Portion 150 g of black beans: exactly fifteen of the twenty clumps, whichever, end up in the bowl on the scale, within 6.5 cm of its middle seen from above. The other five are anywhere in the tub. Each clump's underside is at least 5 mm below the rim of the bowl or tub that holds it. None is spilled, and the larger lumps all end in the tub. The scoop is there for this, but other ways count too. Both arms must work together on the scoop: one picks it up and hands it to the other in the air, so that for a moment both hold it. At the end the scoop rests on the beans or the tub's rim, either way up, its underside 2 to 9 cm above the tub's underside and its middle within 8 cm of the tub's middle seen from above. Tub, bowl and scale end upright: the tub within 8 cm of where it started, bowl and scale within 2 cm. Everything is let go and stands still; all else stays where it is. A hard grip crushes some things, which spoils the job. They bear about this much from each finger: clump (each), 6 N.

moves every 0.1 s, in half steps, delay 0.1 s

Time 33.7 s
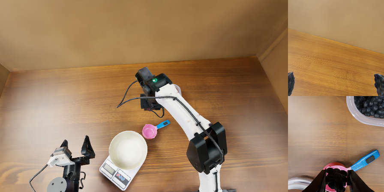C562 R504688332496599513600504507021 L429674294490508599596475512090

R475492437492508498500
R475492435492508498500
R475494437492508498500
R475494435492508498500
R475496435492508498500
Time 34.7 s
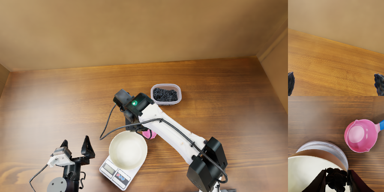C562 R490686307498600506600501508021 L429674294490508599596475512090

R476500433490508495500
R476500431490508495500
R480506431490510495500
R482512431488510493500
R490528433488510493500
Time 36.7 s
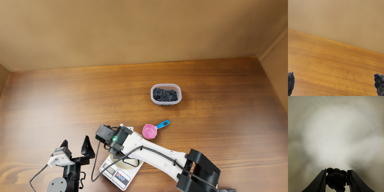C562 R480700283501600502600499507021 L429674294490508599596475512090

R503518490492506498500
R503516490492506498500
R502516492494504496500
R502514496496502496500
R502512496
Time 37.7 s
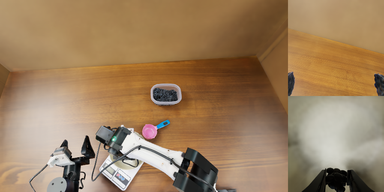C562 R480702282502600500600498505021 L429674294490508599596475512090

hold
R492494506502500504516
R485490509504500508516
R483468513504500508509
R481446515505500510500
R481426519505500510500
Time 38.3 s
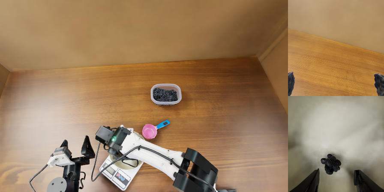C562 R479701282501600500600499505036 L429674294490508599596475512090

R487418517506500508500
R493416520506500508500
R497416522506500508500
R510422535504500504500
R522426545506498502500
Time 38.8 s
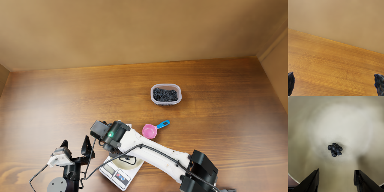C562 R478689283502600500600498505036 L429674294490508599596475512090

R533448562506496500500
R540468570508494496500
R542482576508490492500
R542488580510490493500
R542490582512488493500
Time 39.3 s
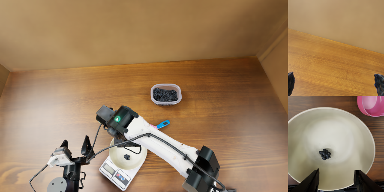C562 R484682292504600500600496505036 L429674294490508599596475512090

R544488582513488491500
R544486582513488491500
R544490582513488491500
R546492583513488491500
R548492581513488491500
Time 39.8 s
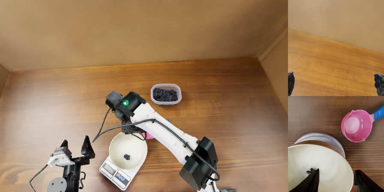C562 R491682306508600504599492508036 L429674294490508599596475512090

R548494581513488491500
R548494581513490489500
R548496581513490489500
R548498581513490489500
R548500581513490491500
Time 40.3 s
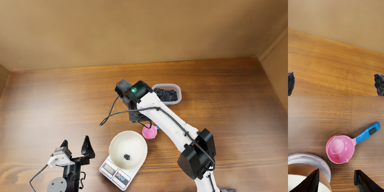C562 R498684319512599508598487511036 L429674294490508599596475512090

R548502581513488491500
R546502583513488491500
R546502583513488491500
R546504585515490491500
R546504585515490491500
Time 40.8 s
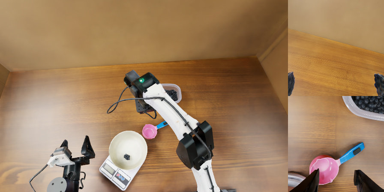C562 R506688333517598512597482515036 L429674294490508599596475512090

R548502585515490489500
R548502583513490489500
R550502581513490489500
R550502579513490489500
R548506573511492489500
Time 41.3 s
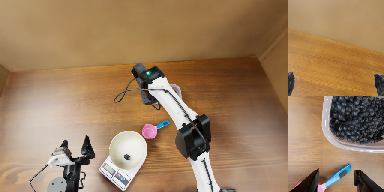C562 R512691345520597517596477518036 L429674294490508599596475512090

R543508564511492491500
R537510556511494491500
R530500542508494492500
R526500535506496494500
R524500533506498496500
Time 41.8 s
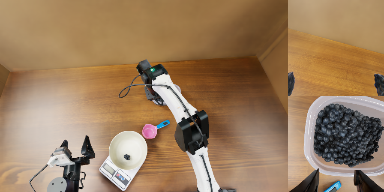C562 R516695353522595520594474520036 L429674294490508599596475512090

R524504533506498496500
R524504531506500496500
R522504529504500496500
R523502527504500496500
R522502529504500496500
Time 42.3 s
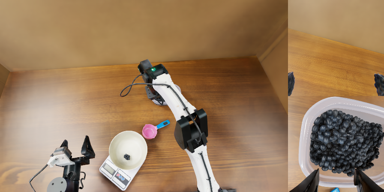C562 R517699355523595520594473521036 L429674294490508599596475512090

R523498525504500496500
R521494521504500496500
R519490517504498496500
R519488517506498496500
R519488517506500496500
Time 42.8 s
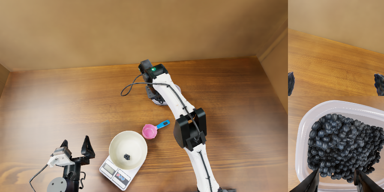C562 R518700356523595519594473521036 L429674294490508599596475512090

R519488515504500496500
R517488513
R511490511
R506498504
hold
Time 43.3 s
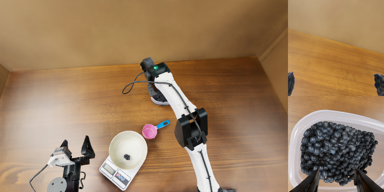C562 R520698359524595522594472520036 L429674294490508599596475512090

hold
hold
hold
hold
hold
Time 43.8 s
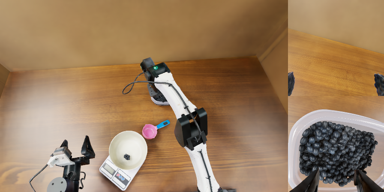C562 R520699359524595522594471521036 L429674294490508599596475512090

hold
R509512490496500500495
R519526479490500497495
R523538483490500497500
R516532497498500500500
R510524507
R508524502
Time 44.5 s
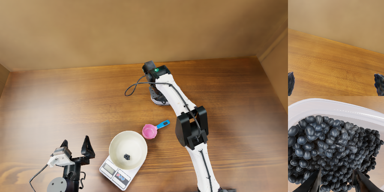C562 R523705358526595519593471521032 L429674294490508599596475512090

R508522502502498502500
R510524501
R510518495
R506510496
R506512498
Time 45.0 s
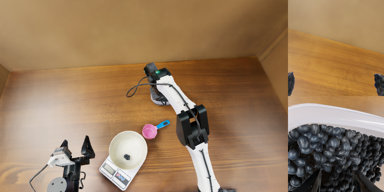C562 R524709360525595520593471521032 L429674294490508599596475512090

R506514496
R506520496
R506524496498500502500
R504524498
R504524496498500500500
